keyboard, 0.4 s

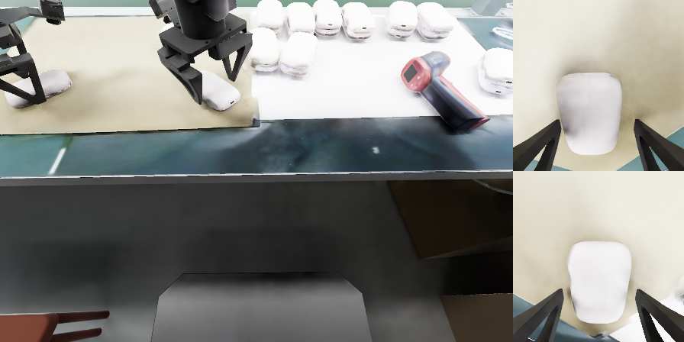R -66 255 311, 1 100 -2, 67 1 74, 73. L -366 255 310, -1 100 -4, 62 -2 -78, 73. Base. Camera 279, 1 86 50, 100 -1 0

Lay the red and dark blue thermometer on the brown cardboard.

R> d14 r54 w2 i3 e3 j1 L> a4 r46 s4 i1 e3 l1 z2
